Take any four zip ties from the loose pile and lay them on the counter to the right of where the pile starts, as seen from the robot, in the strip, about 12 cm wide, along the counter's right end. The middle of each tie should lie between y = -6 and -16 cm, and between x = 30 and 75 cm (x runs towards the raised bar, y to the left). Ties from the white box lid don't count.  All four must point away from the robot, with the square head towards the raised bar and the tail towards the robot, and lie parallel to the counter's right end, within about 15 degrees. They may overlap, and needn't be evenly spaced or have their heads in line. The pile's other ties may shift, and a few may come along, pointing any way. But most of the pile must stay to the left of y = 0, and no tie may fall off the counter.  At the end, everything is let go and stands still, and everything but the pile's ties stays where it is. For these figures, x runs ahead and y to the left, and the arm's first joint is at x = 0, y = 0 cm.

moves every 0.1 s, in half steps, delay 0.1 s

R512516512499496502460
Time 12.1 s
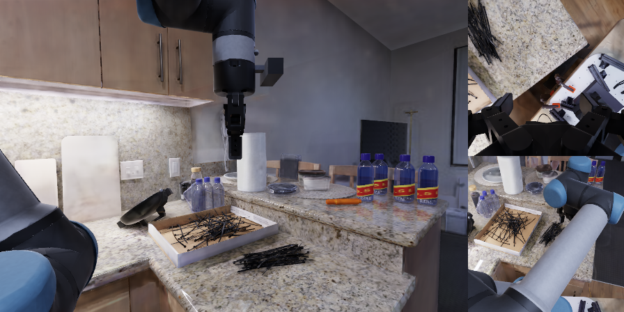C504 R497508352499600501501501400085

R522532527496492504460
R543560548496486507460
R558584567497480510490
R577610587496476512460
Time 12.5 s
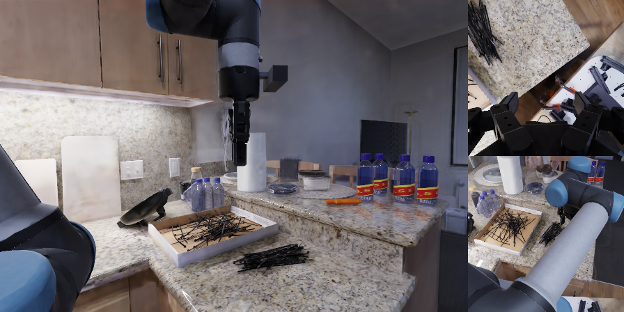C504 R500511355497600500504501400064

R590630603498470513460
R597644615497468514467
R603652620497466514467
R606656624497464514478
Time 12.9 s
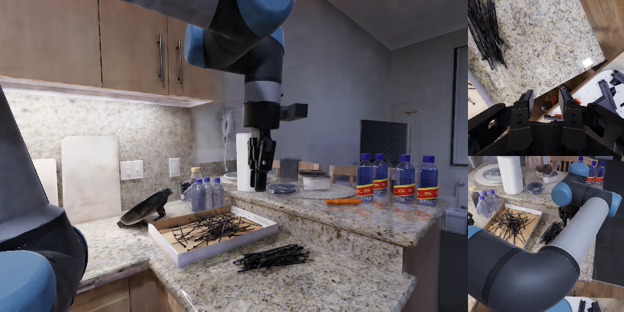C504 R511525366493600499515500401027

R607656627496464513492
R608656625496464513500
R606656624496464513500
R598644613496468513500
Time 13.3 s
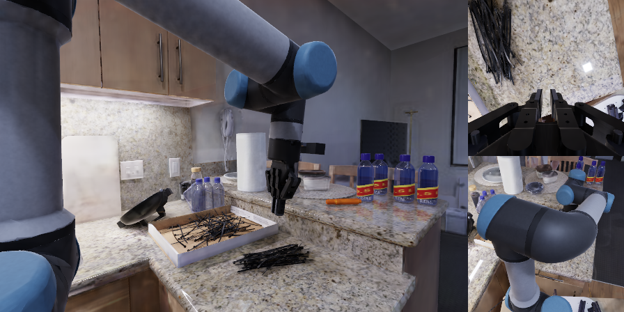C504 R524543381487599496530500405012

R589632604496470513500
R572608585494476513500
R558588569494480513500
R538560545496486509500
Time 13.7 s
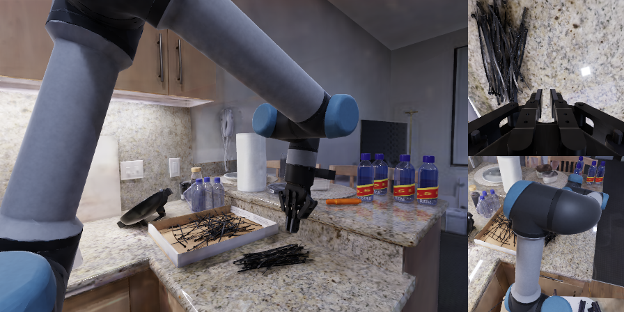C504 R535559394483598492541500409012

R522538527496492507500
R509522513498494504500
R502514505
R499508502
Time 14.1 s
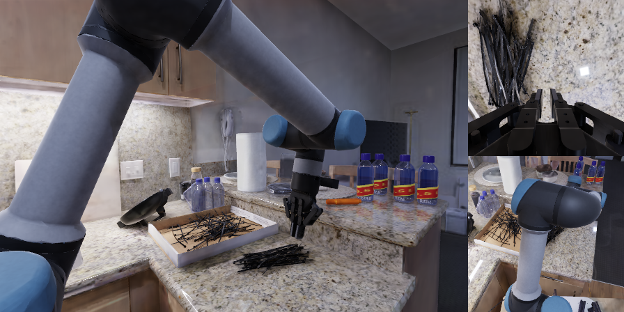C504 R539564398481598490545500411012

R497506501
R498504499
hold
hold
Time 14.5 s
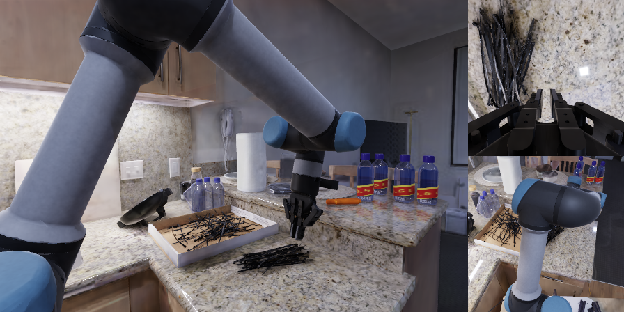C504 R539565398480598490546500411012

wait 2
R483512512
R468522524499496502500
R439540546499492502500
R417556564499488502500
R404564573500488500500
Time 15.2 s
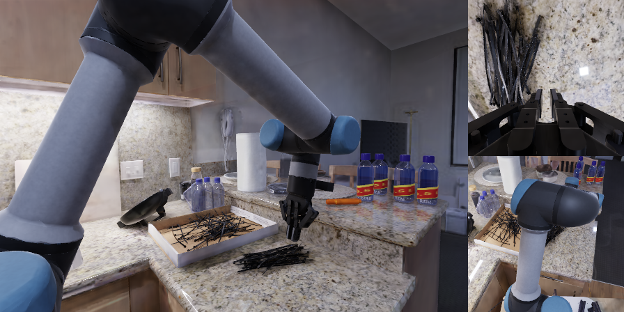C504 R536567401480597489548500412012

R397570576500486500500
R408562568500488500500
R420554558500490500500
R445538540500494500500
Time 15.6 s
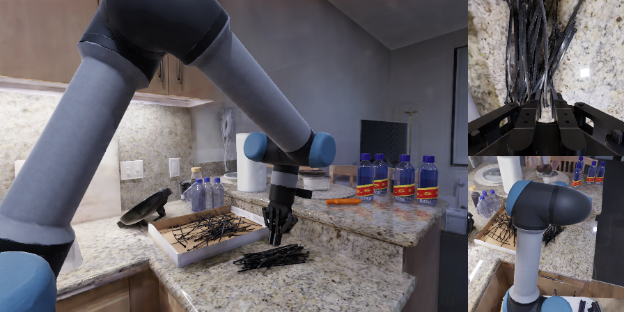C504 R524575410481597488553500415012

R463524524
R480514513
R488508505
R494504504
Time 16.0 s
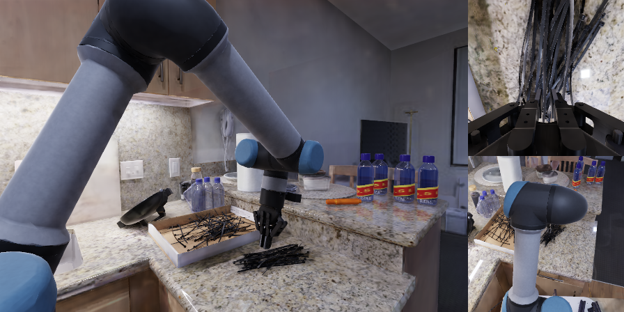C504 R519578413482597487555499416012

R497502501
hold
hold
hold
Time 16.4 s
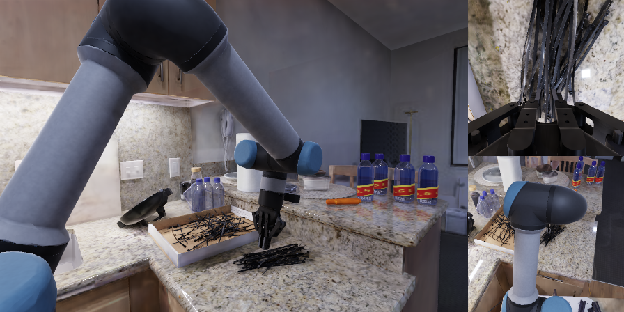C504 R519579414481597487555500416012

hold
R501508498500504500500
R500518496500510500500
R500528496500510500500
R500534496500508500500
R501532498
R501528498
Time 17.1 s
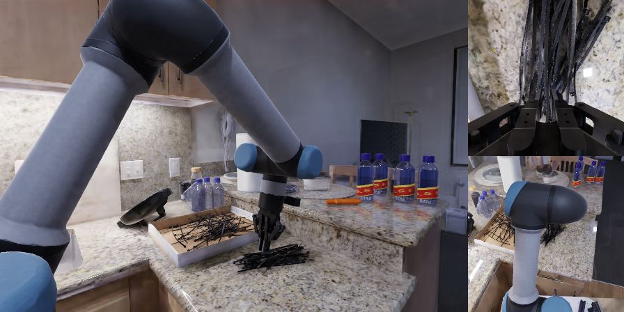C504 R518581413481597488552500414012

R503520499
R503514499
R503508499
R503506499
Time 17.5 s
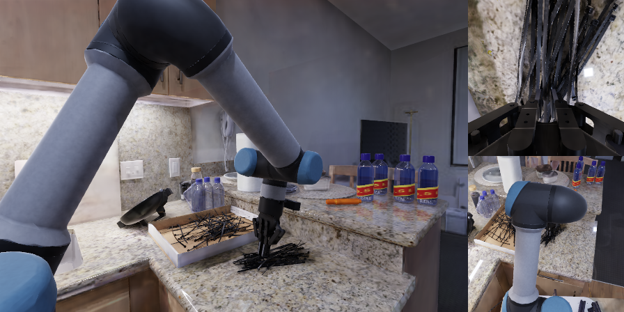C504 R518584413481597488551500414012

R501504498500500500488
R501504498500500500488
R501502498500500500488
R502502496
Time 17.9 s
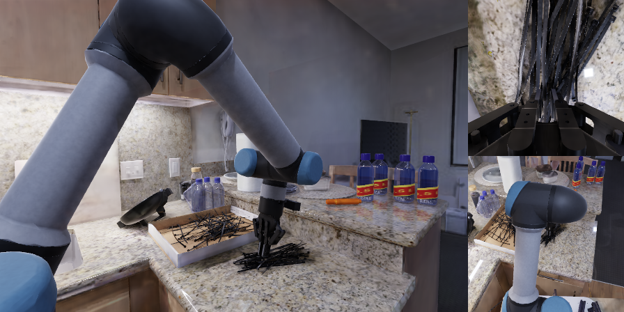C504 R518584414481597489551500414008

hold
hold
R501486498
R501470498
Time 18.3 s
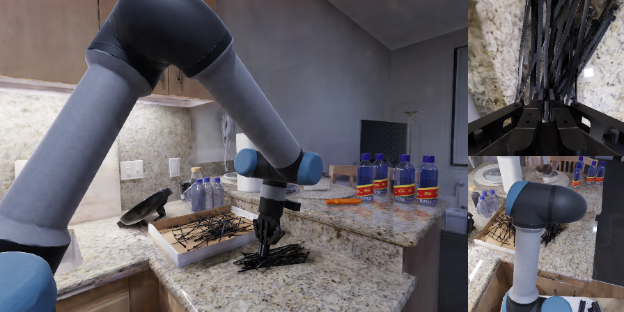C504 R518584413481597489551500414005

R507438495
R515408492
R552398468
R584398443
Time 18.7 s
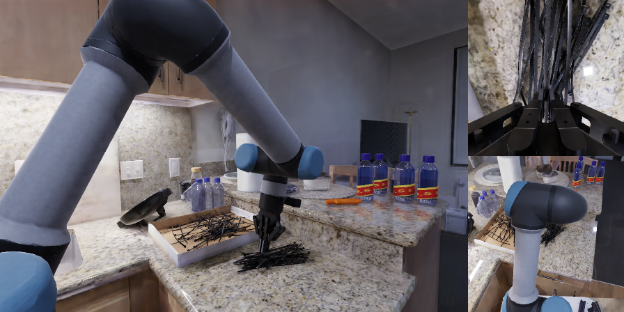C504 R519580412480597488551500414005

R605414427
R617430417
R605448427
R591460438
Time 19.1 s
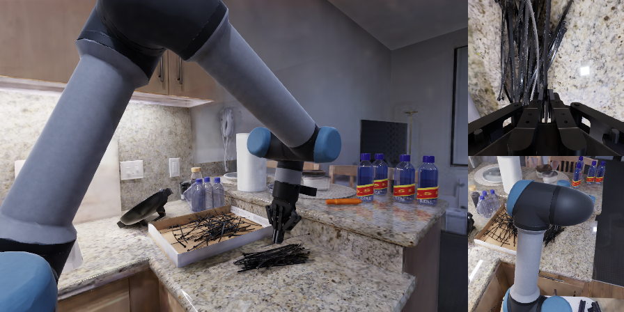C504 R529570405480597488551500414005

R564470456
R542476474
R525482486
R514484494
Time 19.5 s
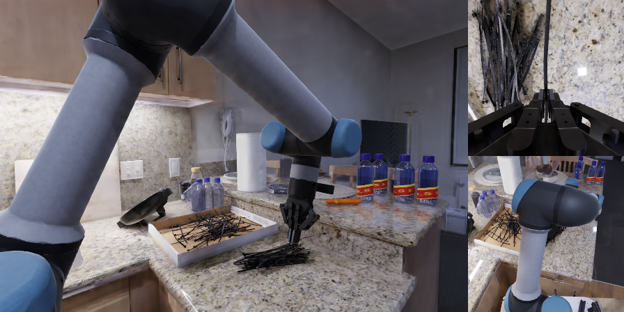C504 R537568399480597488551500414005

R510486498
R507486499
R506488501
R504490500
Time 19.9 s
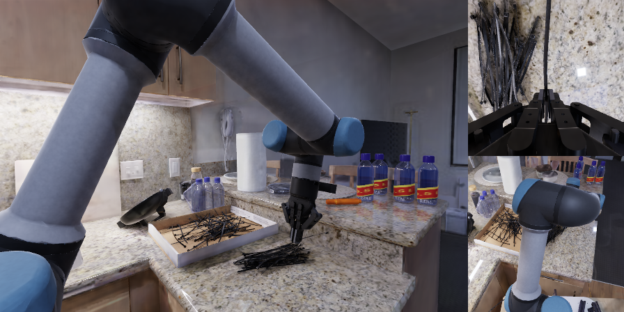C504 R538567398480597488551500414005

R502494501
hold
hold
hold
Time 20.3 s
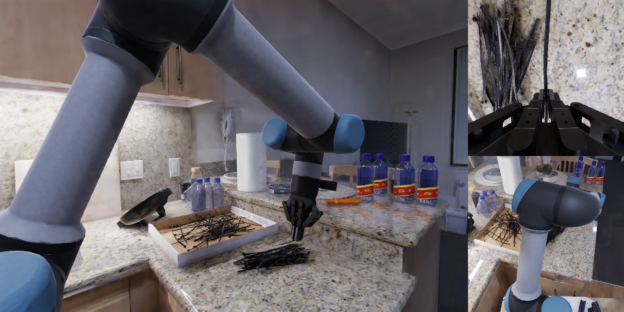C504 R539566398481598489551500414005

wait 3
R506506479
R515508456499496502495
R528514416499492502495
R541518382500488500495
R554522346500484500495
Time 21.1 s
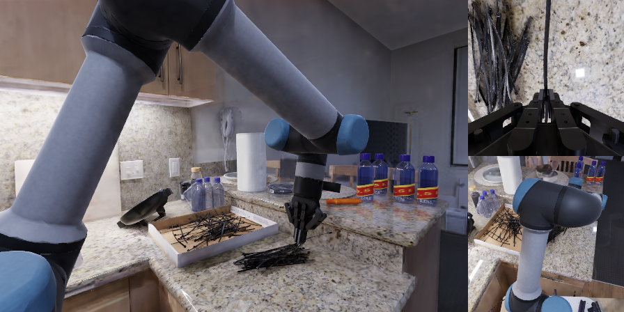C504 R541567394481597488552500415005

R565526320500480500495
R568538308500480500495
R568548304500478500495
R554572341500484500495
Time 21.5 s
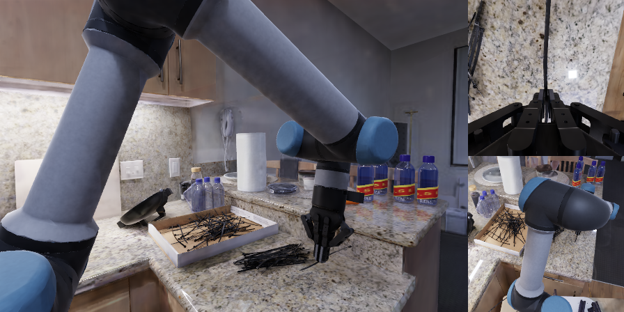C504 R548570374482597487559500419005

R539592381500488500495
R521592426500494500495
R510588458
R503566477
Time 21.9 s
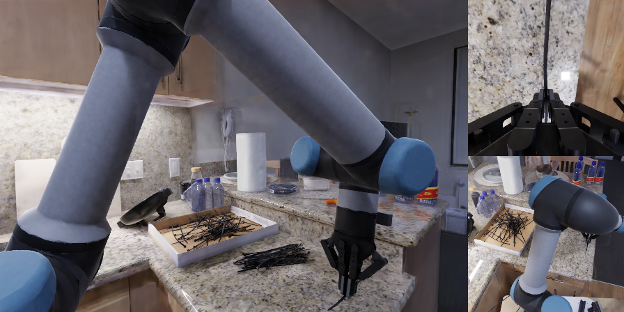C504 R554578358483598486563500422005

R499546488
R499530493499500502514
R497520496499500502507
R497512496499500502507
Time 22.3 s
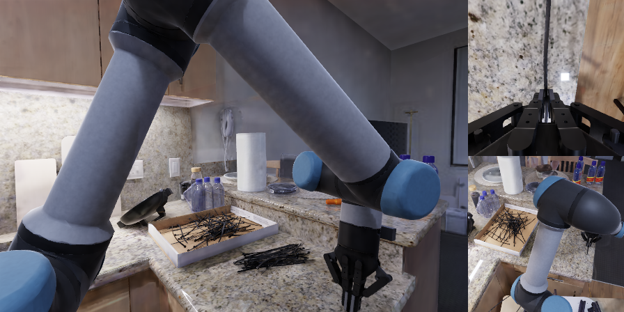C504 R554585356483598486563500422005

R498506499499500502507
hold
hold
R500494500
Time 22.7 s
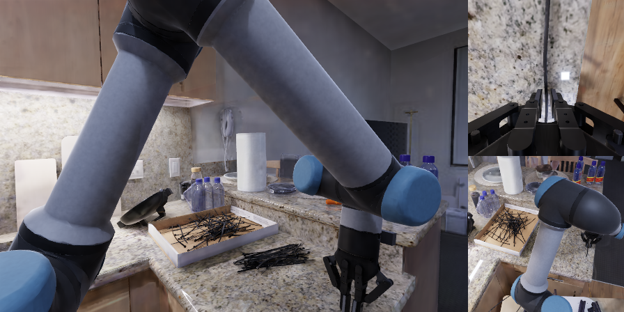C504 R554586356482597486563500422012

R502494501
R502494501
R502494501
R502494501
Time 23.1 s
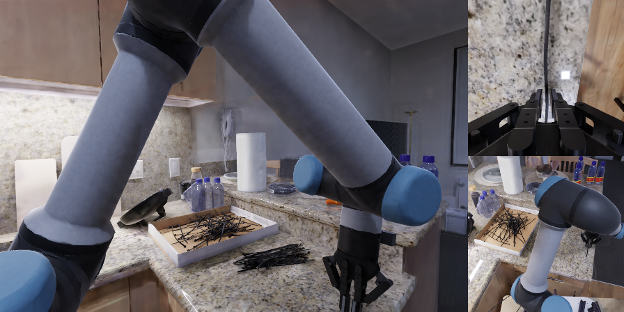C504 R554586356482597485563500422012

R502496501
R502496501
hold
R502482501
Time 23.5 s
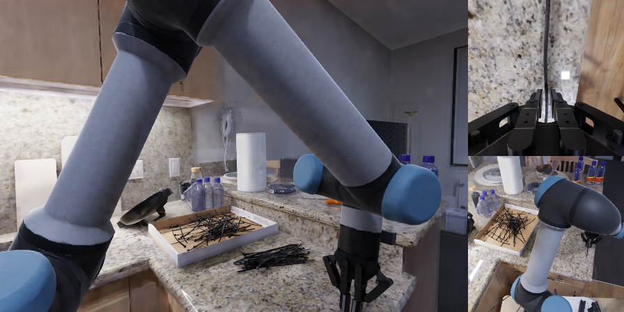C504 R554586356482597486563500422012

R502466501
R496442516
R491422531
R476430575500504500500
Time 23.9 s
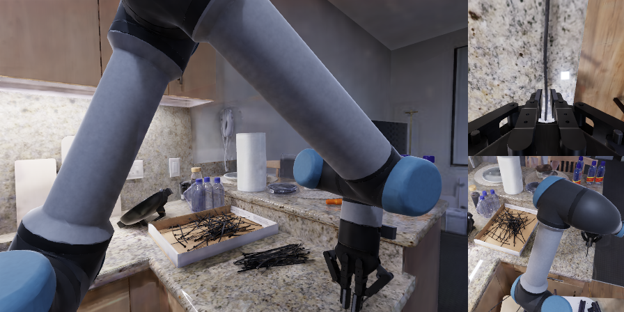C504 R554582356482597486563500422012

R463446616500508500500
R450466651500510500500
R443482675500512500500
R437494690500514500500
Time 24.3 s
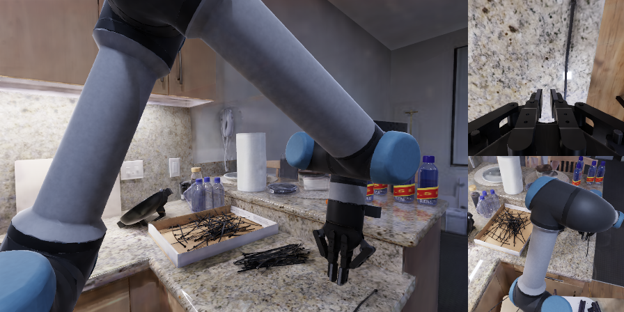C504 R551574368483597486561500421012

R435502695501514503500
R435506695501514503500
R434510693501514503500
R440514676499512502500
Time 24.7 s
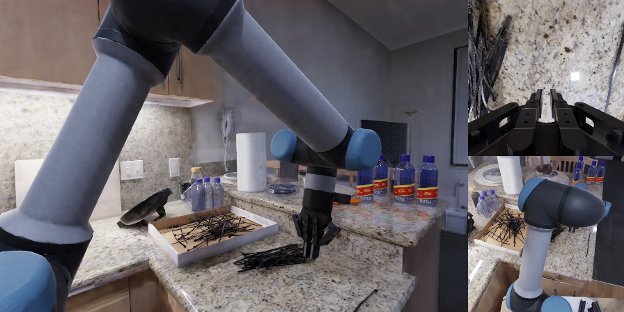C504 R544573391482598487556500417012

R444518658499510502500
R457530619499508502500
R467540584
R479538552
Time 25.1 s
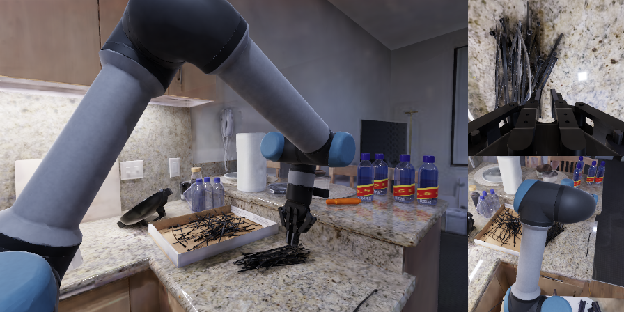C504 R538574410482598488553500415012

R486532529
R490524515
R494518508
R496514504
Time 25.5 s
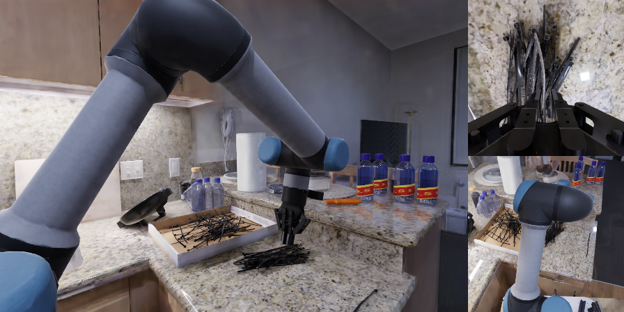C504 R536577414481598489552500414012

R496512503
R496510503
R497506501
R497504501
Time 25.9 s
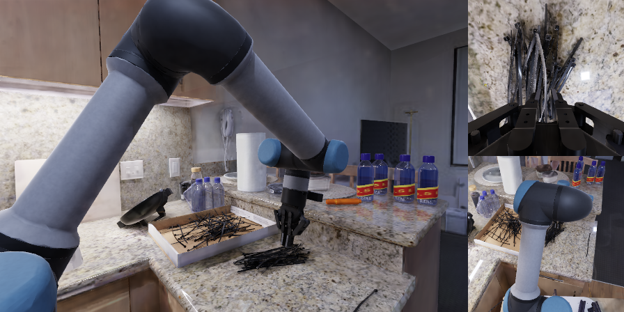C504 R536578415481597488552500414012

hold
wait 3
R501506498
R501514498500496500500
R501522498
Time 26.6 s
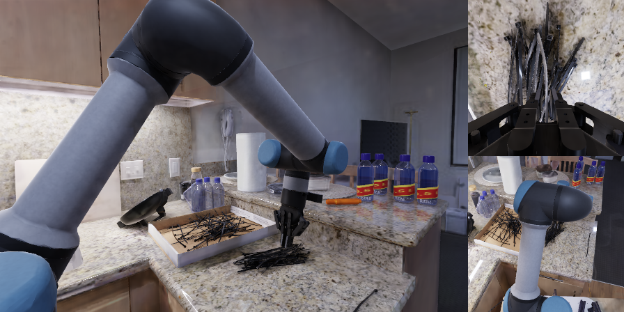C504 R536579415481597488552500414012

R499532497
R499534497
R497534496
R497530496
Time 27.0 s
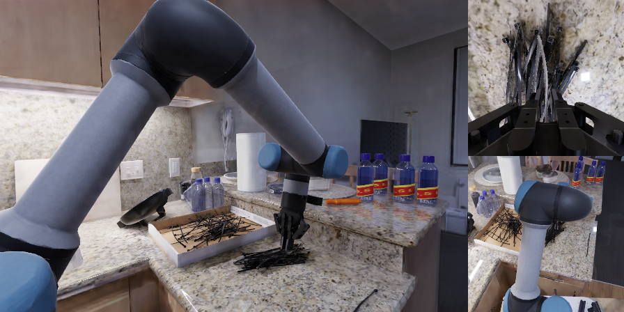C504 R536582415481597488553500415012

R497526496
R497520496
R497514496
R499510497
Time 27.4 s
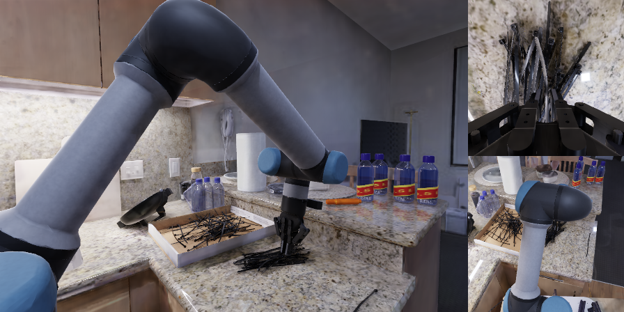C504 R536584415481597489553500415012

R499508497
R499506497500498500488
R499502497500498500488
R499502497500498500488
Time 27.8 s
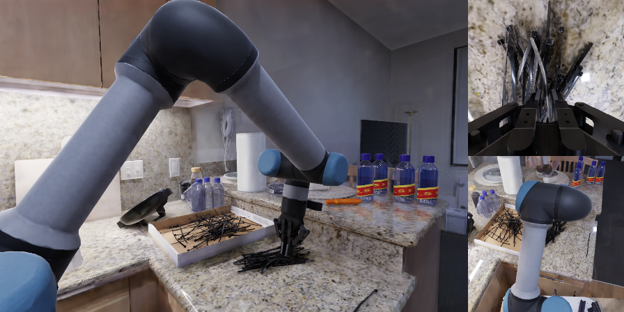C504 R536585415481597488553500415012

hold
hold
hold
R498486499
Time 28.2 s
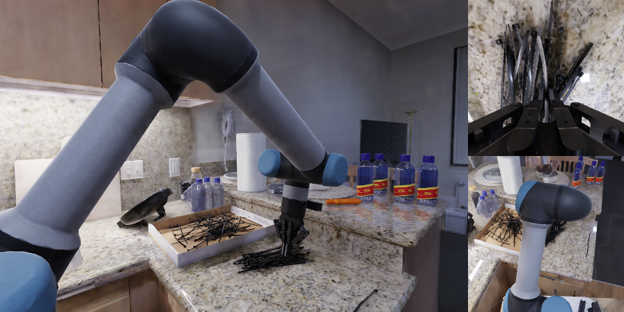C504 R536585415481598488554500416005

R498474499
R498448495
R501422494
R508402470
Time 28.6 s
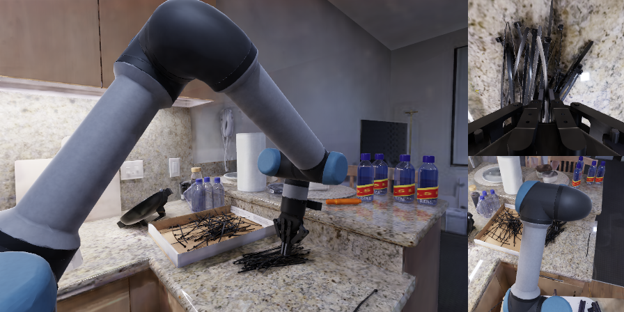C504 R535584415480597488554500416005

R514390444
R520402423
R522416406
R519436411
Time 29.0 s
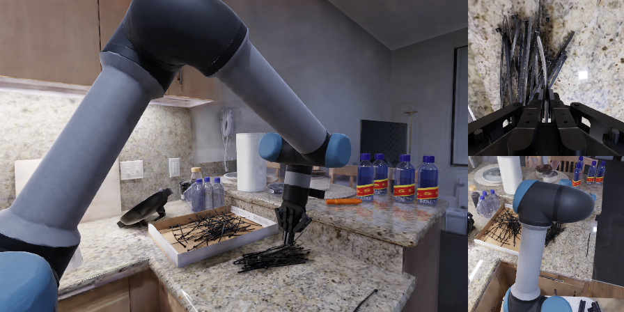C504 R536573409480597488554500416005

R518450419
R512464444
R509476464
R506482479
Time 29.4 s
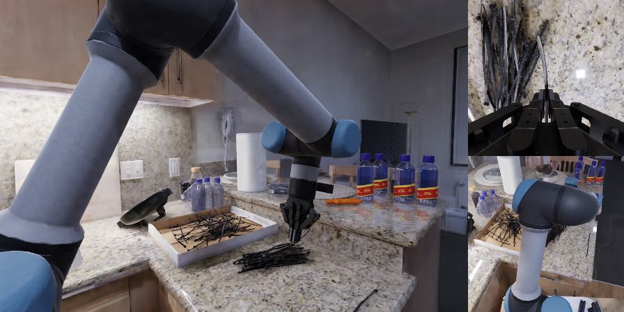C504 R538568400481597488554500416005

R505486489
R504488493
R503488495
R502490496
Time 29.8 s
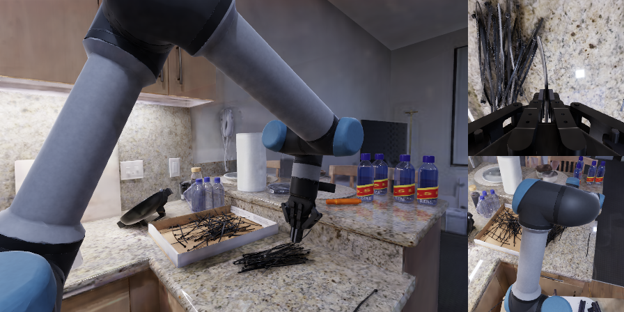C504 R538567398481597488554500416005

R501492498
R503496499
hold
hold
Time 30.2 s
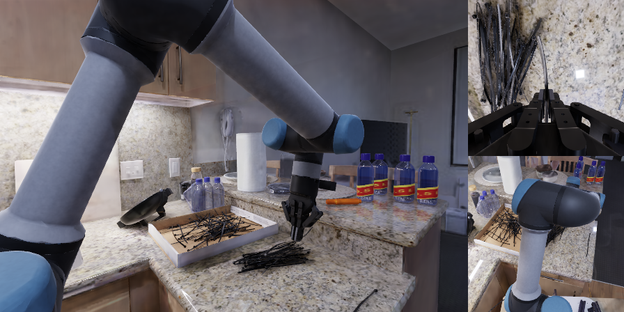C504 R539566398481597488554500416005

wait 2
R503504486500540500496
R507506472500580500496
R511508456500620500496
R513510446500646500496
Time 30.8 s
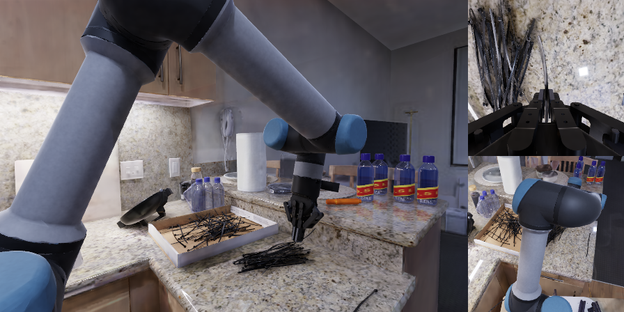C504 R539566396480597491542500409005

R514510440499660502496
R516510436499668502496
R519510436501670503496
R519510436502672501496
